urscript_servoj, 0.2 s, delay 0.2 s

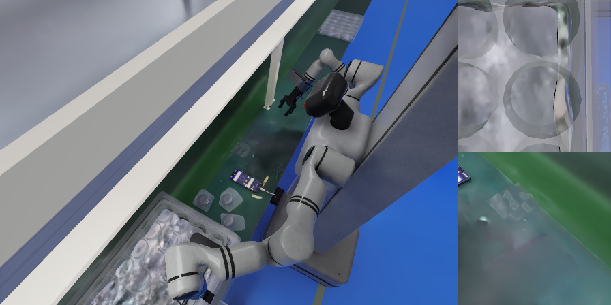R joints -6 90 -65 -112 -106 -100 -228, 255 -302 129, 32 38 -87, 77 -64 0, 63. L joints -3 -43 81 43 97 99 315, 156 631 211, 0 0 -100, -100 0 0, 30. Camera 49 651 1006, 29 -51 -81, -87 -50 0
servoj([-0.1082, 1.5780, -1.1324, -1.9559, -1.8437, -1.7419, -3.9859]) # right
rq_move(3) # right
servoj([-0.0481, -0.7527, 1.4069, 0.7474, 1.6934, 1.7332, 5.4934]) # left
rq_move(135) # left

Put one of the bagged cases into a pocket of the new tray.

rq_move(1) # right
servoj([-0.0157, -0.6547, 1.3405, 0.8776, 1.6280, 1.8406, 5.3177]) # left
rq_move(130) # left
